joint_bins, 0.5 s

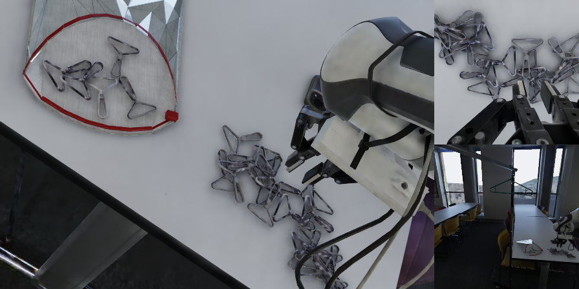R joints -24 37 -7 -101 8 137 5, 570 -338 76, 0 1 -100, 66 75 0, 25. Camera 302 210 696, 38 -52 -76, -22 -85 47

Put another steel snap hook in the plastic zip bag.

129 129 128 117 130 140 127 71
